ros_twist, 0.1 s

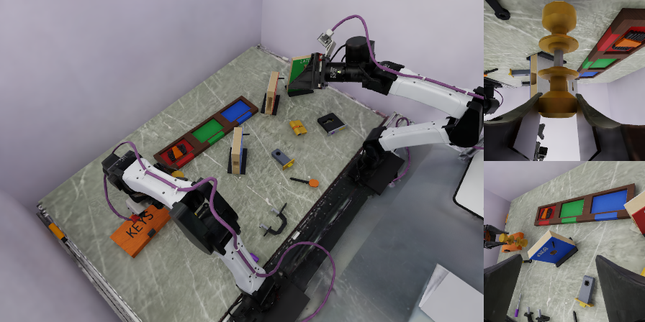R 302 -208 268, 89 36 -27, 12 -78 -62, 90. L 398 232 134, 5 -49 -87, 100 1 6, 40. Camera -47 446 939, 36 -41 -84, -75 -67 0

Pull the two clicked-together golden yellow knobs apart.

right_twist: {linear: {x: 0.000, y: 0.000, z: 0.000}, angular: {x: 0.00, y: 0.00, z: 0.00}}
right_gripper: {position: 0.090}
left_twist: {linear: {x: -0.081, y: -0.054, z: 0.062}, angular: {x: 0.02, y: -0.45, z: -0.50}}
left_gripper: {position: 0.000}
